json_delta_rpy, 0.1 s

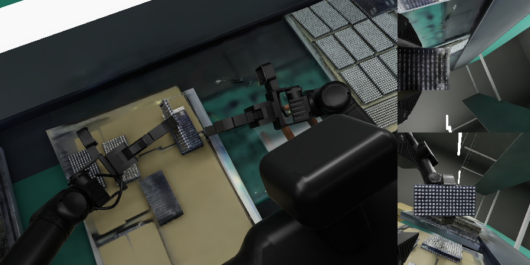R 351 -10 181, 18 98 8, 38 0 -92, 96. L 405 61 204, 15 -99 -3, -38 -8 92, 68. Camera 24 212 1000, 37 -22 -90, -52 -86 0

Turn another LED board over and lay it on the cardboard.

{"right": {"position": {"x": 1.2, "y": 5.7, "z": 0.4}}, "left": {"position": {"x": -0.9, "y": -0.4, "z": 2.3}, "rotation": {"roll": -1.6, "pitch": -0.3, "yaw": 0.0}, "grip": 0.51}}
